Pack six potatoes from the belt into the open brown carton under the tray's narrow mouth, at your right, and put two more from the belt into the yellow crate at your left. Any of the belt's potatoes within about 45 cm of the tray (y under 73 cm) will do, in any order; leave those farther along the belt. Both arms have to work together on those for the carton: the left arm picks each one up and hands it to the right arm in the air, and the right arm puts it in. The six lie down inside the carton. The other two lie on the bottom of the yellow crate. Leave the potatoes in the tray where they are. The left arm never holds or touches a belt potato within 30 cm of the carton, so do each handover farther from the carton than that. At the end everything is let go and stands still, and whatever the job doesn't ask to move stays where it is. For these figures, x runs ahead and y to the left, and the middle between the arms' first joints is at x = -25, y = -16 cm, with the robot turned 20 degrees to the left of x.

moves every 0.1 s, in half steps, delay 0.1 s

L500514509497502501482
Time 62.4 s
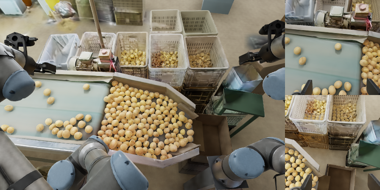C556 R614633380499587549600499504088 L389629369495587549600503504088

L500528518496502500482
L501566543488504501482
L500602567484508501490
L503642593478510500492
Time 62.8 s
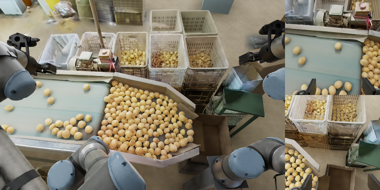C556 R614633380499587549600499504088 L389632371496588548600503503073

L502672613472512502500
L504692625469514500500
L506702631466516501500
L507708633466516501500
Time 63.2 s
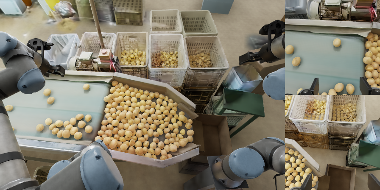C556 R614633380499587549600499504088 L389651383498592538600503498069

L506710635465516503500
L506712635465516503500
L505712637465516503500
L505710637465516503500
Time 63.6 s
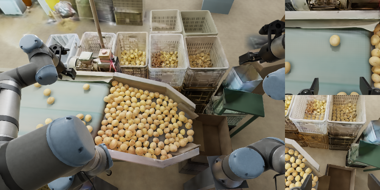C556 R614633380499587549600499504088 L390676399499597524600503491069

L505712637466516501500
L504702630466516501500
L503692624469514500500
L504656600475512501500
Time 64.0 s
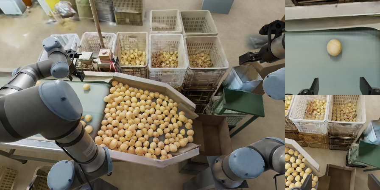C556 R614633380499587549600499504088 L390700416500599510599502484069

L503622580479510501500
L501580552488506501500
L502548532493504501500
L501526516
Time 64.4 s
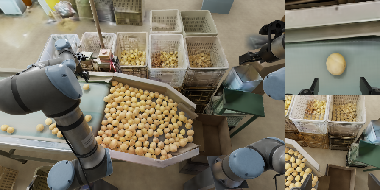C556 R614633380499587549600499504088 L390716426500600501598500480069

L500514509
L500506504
L501504503
hold
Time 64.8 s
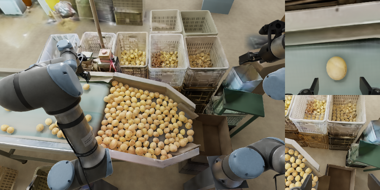C556 R614633380499587549600499504088 L390718427500600500598500479069

hold
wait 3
R489510499502496501491 L498512499
R477520497503492504491 L496526498
R445546495508480506491 L495558497
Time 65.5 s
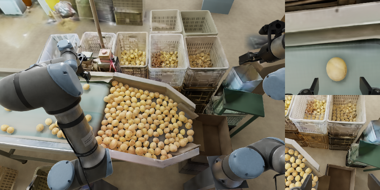C556 R613633380499587549600499504088 L390719428500600500598500479069

R415570491511468510490 L494586495
R380600489517454515500 L494596495
R355622486520444519500 L494598495
R336638483522436522500 L496584496
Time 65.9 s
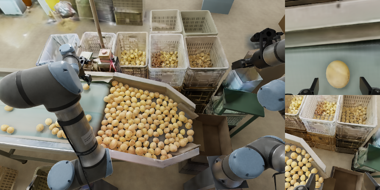C556 R605640379490585552599503516078 L390727427500600500598500479069

R326646480524432523500 L497570496
R322650480526428524500 L497548496
R319652477528426525500 L499530497
R319652477528426525500 L499516497498500499460
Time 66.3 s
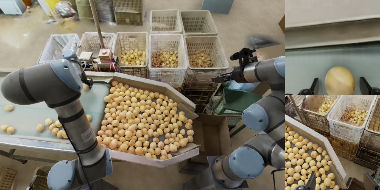C556 R584658378467578554590509542078 L390735427500600500598500479069

R320652475528424525500 L499506497498500499460
R321652473528424525500 L499502497500500500460
R322652471528424525500
R323652469528424525500 L498486499500500500460
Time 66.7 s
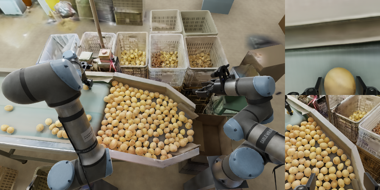C556 R562676376443567548572511569078 L390737427500600500598500479053

R324652468527426527500 L498472499500500500460
R322656467527424527500 L499430497500500500460
R318660467527424527500 L502390496500498500460
R324656468526428524500 L521360488500498496490
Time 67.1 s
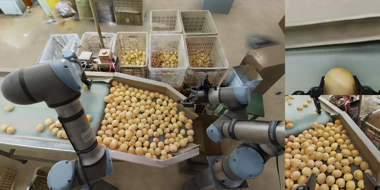C556 R542692374425556535548509587078 L390734427500600500598500479047

R333650468524432523500 L539344479497498492490
R369624472520446519500 L580364462497498483490
R400598477515460514500 L613388445496498476490
R437564484511474510500 L650430428496496469490
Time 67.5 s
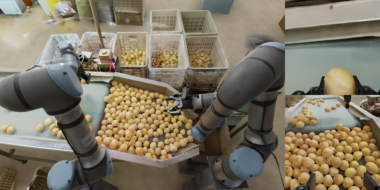C556 R522709371413546518521503598078 L394717425503600499598497479047

R462538490506484505500 L678464412494496463490
R480520495503492504500 L696492404494496459490
R490510497 L706510397493496456490
R496504500 L711518395491496455490
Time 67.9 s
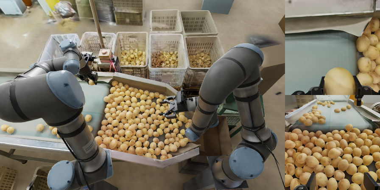C556 R516715369410543512513500599078 L414711416517598497597483481047

L712522394491496455490
L714524395491494455490
L714524395491494455490
L714524395492494453490
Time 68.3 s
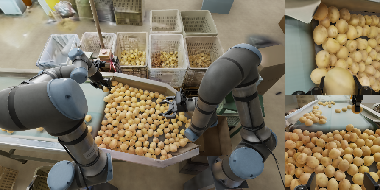C556 R515716369410542511512501599078 L439714404535593495592465483047

L714524395492496453490
L712524394492496453490
L712522394492496453490
L712522394493496456490
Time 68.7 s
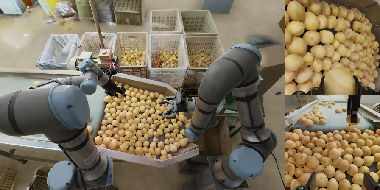C556 R515716369410542511512500599078 L465717391552585493584447486047

L712522394493496456490
L700524399492496458490
L687522404493496461490
L649518420494496468490
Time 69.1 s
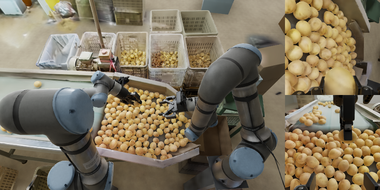C556 R515716370410542511512500599078 L490720380567574492573433489047

L616512437495498475490
L575508457495498484490
L545504473496500491490
L523502485
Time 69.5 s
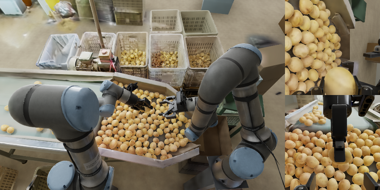C556 R516716370410542511513500599078 L505722372575566491565425491047

L511502492
L504500496
hold
hold
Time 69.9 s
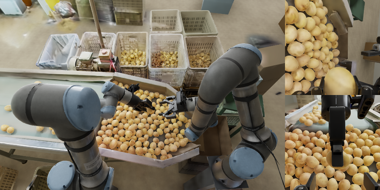C556 R516716370410542511513500599078 L507722371576565490564424492047

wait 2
R482506500
R465510503
R434520507
R407528512
R407528512
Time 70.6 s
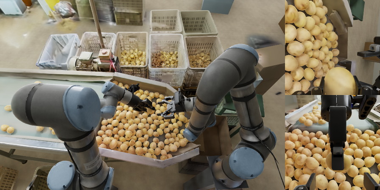C556 R512717370410542511512500599078 L507722370576565490564424492047

R414526511
R438518507500500500460
R462510505500500500460
R480506504500500500460
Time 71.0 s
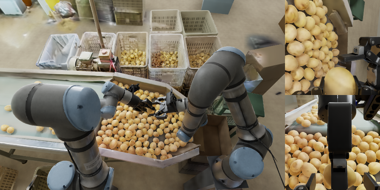C556 R502720371410542511512500599078 L507722370576565490564424492047

R490502502
R497502501500500500460 L500500500500500500520
R498502499500500500460 L500500500501500498520
R513504497499500497460 L488490501501500498520
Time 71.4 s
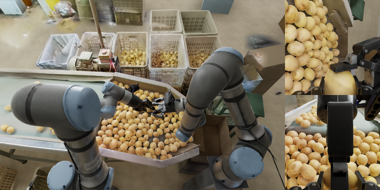C556 R500720371410542511512500599053 L507722370576565490564424492047

R528506494498500495460 L477480502501500498520
R572514487496498487490 L440452508502500501519
R612520482495498479490 L407430512
R656528475492496471490 L360426520503500508500
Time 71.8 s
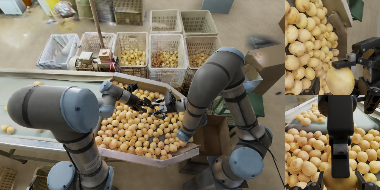C556 R503721371411544511512501599053 L504720371576564490564423492067

R691534468490496466490 L324430526502502514500
R713538463487496462490 L293450533504504522500
R726540459488496461490 L276468536506506528500
R732542457487496460490 L265480537506506532500
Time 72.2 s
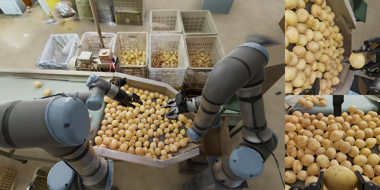C556 R524725368418556508511503599053 L485712374572569491568427491067

R735542455487496460490 L259488538507508535500
R736542453485496459490 L257492539507508535500
R736542453485496459490 L256494541506508537500
R737542451485494459490 L256496541506508537500
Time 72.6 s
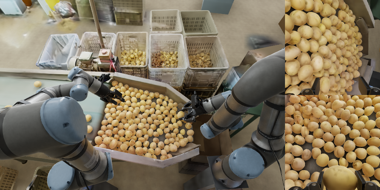C556 R552730364429570503510506599052 L456710379562578491577438486067

R737542451485494459490 L256496541506506537500
R737546451485494459490 L256498541506506537500
R734548452486494457490 L254498540506506537500
R729562454486494457490 L253500542506508537500
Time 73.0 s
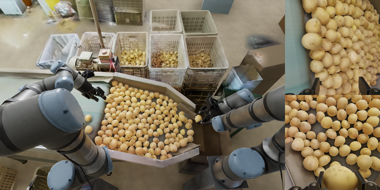C556 R581736359443582497510510599052 L427710384549587492585451482067

R724578455486494457490 L253498542508508538500
R711604458486494457490 L253500542508508538500
R699628461486496457490 L252498544508508538500
R672658465486496457490 L252498544508506538500
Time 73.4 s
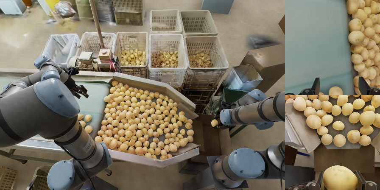C556 R607745354458591491510514599052 L398710390534594494591465478067

R648680471486496457490 L252498544506506537500
R614702477487496460490 L252498544506506537500
R588716481487496462490 L252500544506506537500
R558714487489496468490 L262506542507506535500
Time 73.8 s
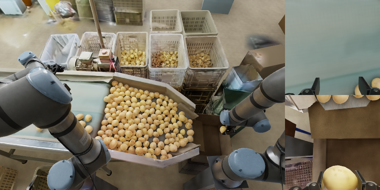C556 R626766351475596485511518598052 L369709395519598497595480475067

R537706489492498471490 L274512541507506535500
R521668493495498479490 L311540533506506528500
R513632493496498485490 L348566527504504522500
R507586495498498490490 L397576518504504515500
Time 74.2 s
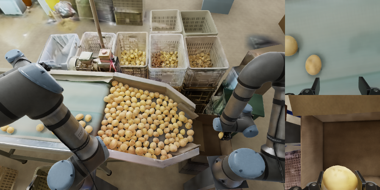C556 R631790350487597481512520597052 L342711400505600499596495472067

R502552496498500495490 L434580512502502510500
R501528498 L463560506
R501514498 L483542503
R500506500 L493526501
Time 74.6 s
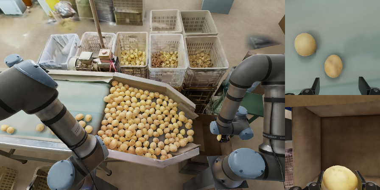C556 R632798349490598480512521597052 L332719402500600500596500471067

L497514501
L498510499
L500506500
hold
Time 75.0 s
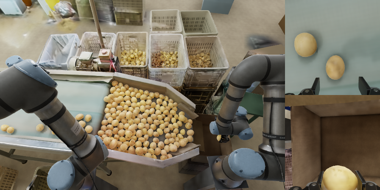C556 R632798349490598480512521597052 L331721402500600500596500471067

hold
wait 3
R498512495 L497512501
R496524491499500502490 L495524502
R489562477495500506490 L492556503
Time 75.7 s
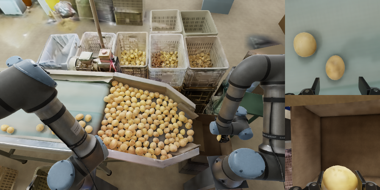C556 R632799349490598480512521597052 L331722402500600500596500471067

R482598464493500510490 L489584504
R476640450490500515490 L490594502
R471670438488500519490 L493596501
R467694432487502521490 L496582500
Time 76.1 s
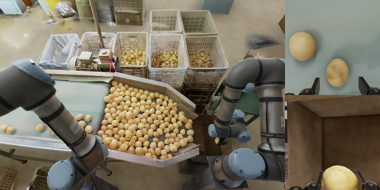C556 R630809346487597478512524596052 L330730402500600500596500471067

R464706428485502521490 L497568501
R465704440488502519490 L498546499
R467698450490500515490 L500530500
R472670466493500510490 L500516500500500500460
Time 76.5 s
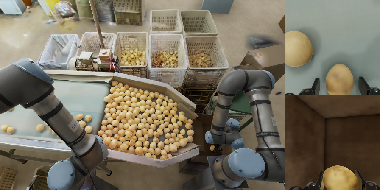C556 R626832338479594473510530595052 L330739402500600500596500471067

R477644479497500505490 L500508500500500500460
R484610487 L500502500500500500460
R487584494
R493554496500500500516 L500486500500500500460
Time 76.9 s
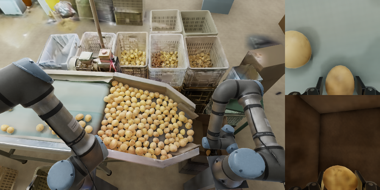C556 R623850335476593471509532594052 L330740402500600500596500471050

R495532497500500500516 L500474500500500500460
R499502497500500500516 L500438500500500500460
R503478499500500500516 L497402501500500500460
R509430500500500500513 L509364500
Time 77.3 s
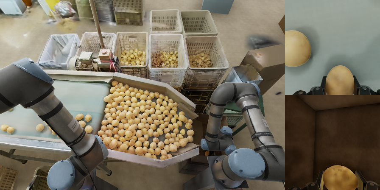C556 R623855335476593471509532594062 L330738402500600500596500471044

R517386502 L521338499499500497490
R526340515503500495500 L551342492499498493490
R533308528505500489500 L578354488498498490490
R538288546510500485500 L620390479496496485490
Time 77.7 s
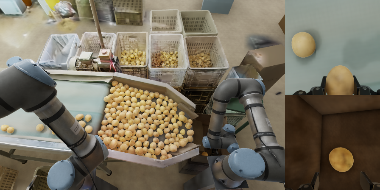C556 R624843336476593471509532594068 L332721401502600499596498471044

R541278556513498479500 L654424474496496480490
R539272560514498480511 L681458470496496476490
R537270561516498481511 L701484464496496473490
R529266548514500489511 L711498463494494472490
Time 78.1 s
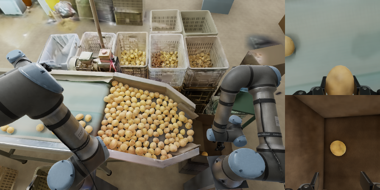C556 R629817343483596476511526596068 L349711399509600498596491473044

R523262538513502497511 L716506461495494470490
R508260524511502510500 L716510461495494470490
R494258513511502519500 L717512459495494470490
R465262507511504528500 L717514459493494470490
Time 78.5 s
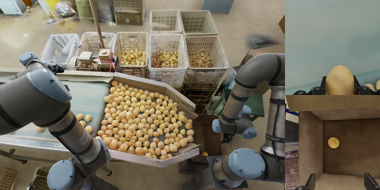C556 R632789349485597481512521597079 L374712394521598496594479475044

R443266507513504533500 L717514459493494470490
R408282510513504538500 L719514460493494470490
R378296515514504543500 L719514460493494470490
R344322520515504546500 L719514460493494470490
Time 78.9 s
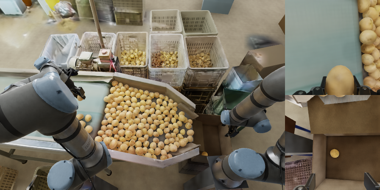C556 R626761351473595486511517598079 L400714390533594494592466478044

R319342526514504547500 L717514459493494470490
R298370529513506549500 L717514459495494470490
R283392532513506549500 L717514459495494470490
R273412534513506549500 L717514459495494470490
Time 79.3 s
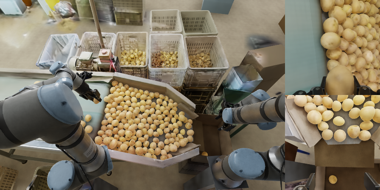C556 R605741354455589493510513599079 L426716385545589492587454482044

R267424536515504550500 L717514459495494470490
R264432534515504550500 L717514459493496470490
R262436533514504552500 L717514459493496470490
R260436532512504551500 L717514459493496470490
